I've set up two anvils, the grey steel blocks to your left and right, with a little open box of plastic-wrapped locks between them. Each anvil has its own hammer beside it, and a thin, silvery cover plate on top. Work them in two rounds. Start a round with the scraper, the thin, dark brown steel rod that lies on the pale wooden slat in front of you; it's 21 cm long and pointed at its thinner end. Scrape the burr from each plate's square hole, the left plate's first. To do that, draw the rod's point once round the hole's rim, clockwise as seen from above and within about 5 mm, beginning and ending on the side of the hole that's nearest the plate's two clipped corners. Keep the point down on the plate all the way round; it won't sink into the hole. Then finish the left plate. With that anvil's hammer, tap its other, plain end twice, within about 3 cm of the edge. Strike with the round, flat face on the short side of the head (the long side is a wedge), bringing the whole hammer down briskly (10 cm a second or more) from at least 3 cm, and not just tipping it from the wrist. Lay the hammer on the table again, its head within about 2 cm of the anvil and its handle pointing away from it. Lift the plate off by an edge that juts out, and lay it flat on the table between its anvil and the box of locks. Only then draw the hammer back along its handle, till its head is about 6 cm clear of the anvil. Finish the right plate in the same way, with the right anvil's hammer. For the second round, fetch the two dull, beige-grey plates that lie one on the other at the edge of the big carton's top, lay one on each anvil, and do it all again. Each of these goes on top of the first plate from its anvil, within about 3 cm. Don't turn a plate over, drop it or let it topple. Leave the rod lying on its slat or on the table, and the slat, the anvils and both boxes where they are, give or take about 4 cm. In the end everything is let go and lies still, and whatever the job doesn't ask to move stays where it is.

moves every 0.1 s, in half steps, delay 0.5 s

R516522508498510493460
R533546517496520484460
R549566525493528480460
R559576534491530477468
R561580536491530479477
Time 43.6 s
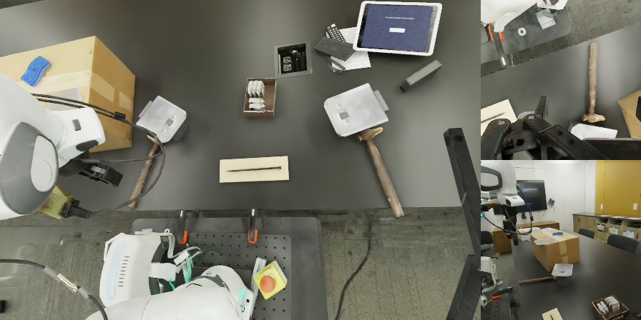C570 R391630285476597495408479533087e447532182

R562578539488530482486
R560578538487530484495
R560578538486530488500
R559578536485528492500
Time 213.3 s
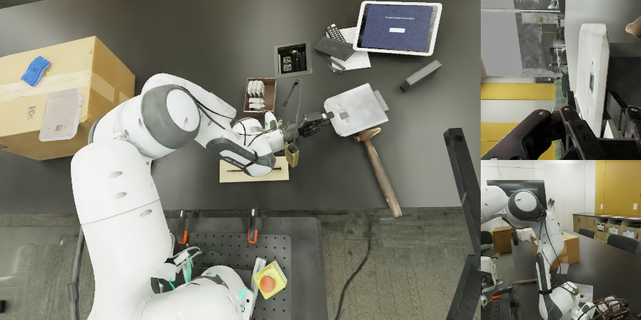C570 R536709348595503532497600498038e436597297

R514520502500502498465
R515520500500502498474
R510514501500502498483
R508506502500502500493
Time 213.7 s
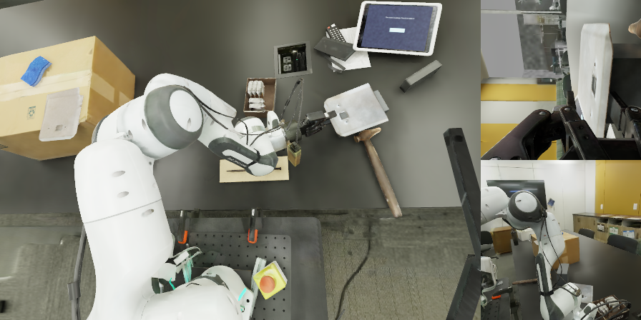C570 R537709348595503532498600499036e437598298

R502504500500502502495
R499504498500502502495
R499504498500500502495
R499504498
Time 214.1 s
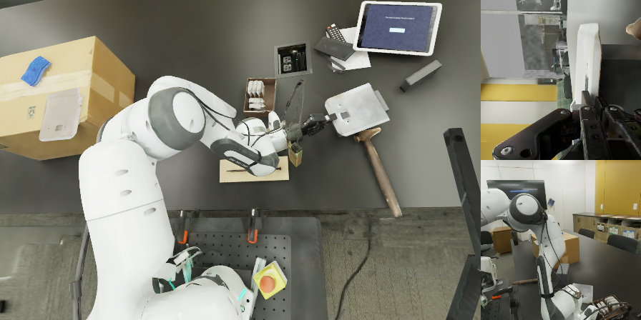C570 R539711348595501531499600499005e437601298

R499504498
R499504498
R499504498
R494476499
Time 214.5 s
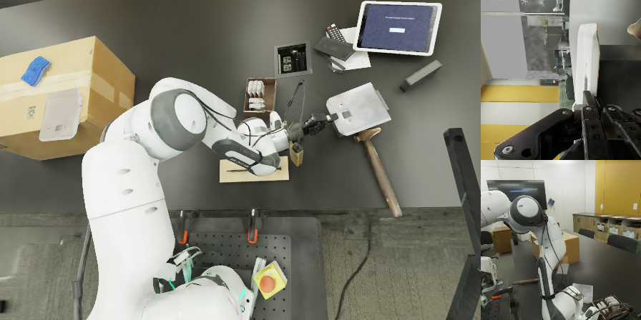C570 R540711348595501531499600500005e437601298

R492450500
R467444508497490505495
R442440516497482505495
R417446524494474507496
R404452527497470505496
R401456524499468506496
R403458523499468506496
R405460523500468506496
R407460524500468506496
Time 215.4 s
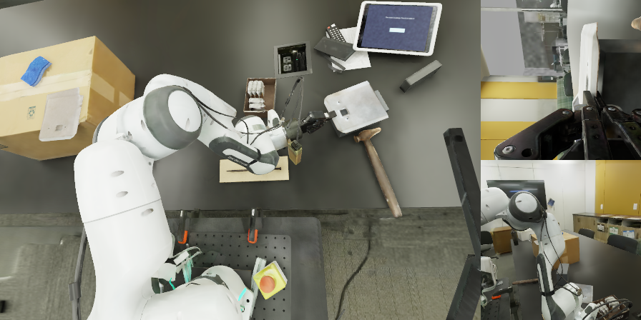C570 R533707352593504537497600497005e434596297

R407462526500468506496
R405464525500468508496
R424490524494472515496
R443516522488476522496
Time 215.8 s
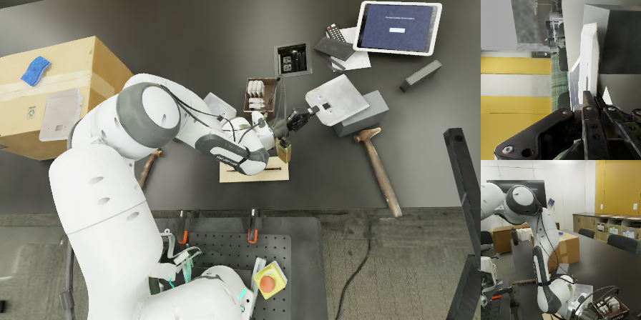C570 R521706356587507549495600495005e428591295

R473536516483484527496
R497542512483492525496
R510530511489496520496
R513524516491498518496
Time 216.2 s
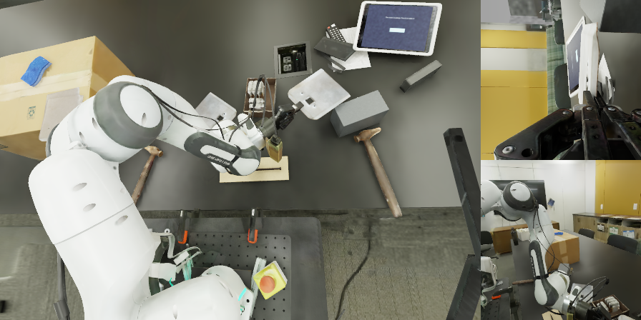C570 R507706361577513562491599490005e424587293

R508522518492498516496
R502522517492496515496
R498510516496496509496
R498508516498496508496
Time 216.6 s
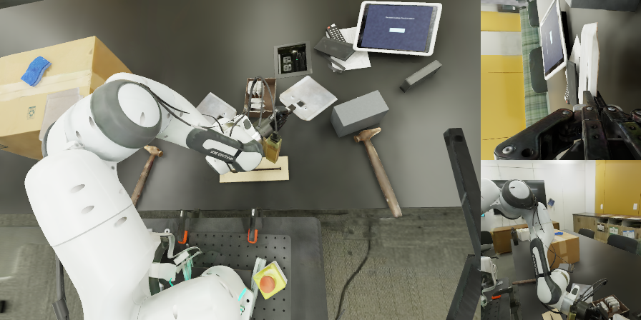C570 R506714361573527563481596480005e426586293

R498508516499496506496
R498510516497496505496
R498510516497496505496
R500510515497496505496
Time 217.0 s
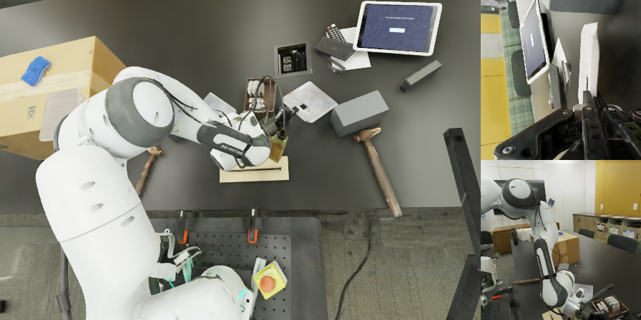C570 R508718362571535561474594477005e430586294

R502512515497494505496
R502510515497494503496
R498508514497494503496
R495508511
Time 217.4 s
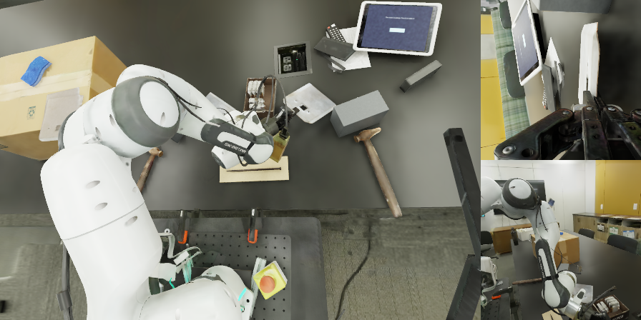C570 R508720362570538560471593475005e432586295

R494508509
R494508509
R494508509
R492508506
